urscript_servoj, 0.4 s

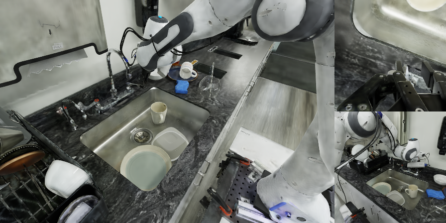R joints 5 30 -13 -103 10 152 -34, 728 -89 84, 32 -6 -95, -31 94 -16, 33. Camera 214 455 542, 41 -64 -66, -81 -59 7
servoj([0.0882, 0.5242, -0.2214, -1.8044, 0.1666, 2.6480, -0.5851])
rq_move(159)

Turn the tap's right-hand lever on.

servoj([0.1367, 0.5106, -0.2520, -1.8364, 0.1842, 2.6811, -0.4409])
rq_move(161)
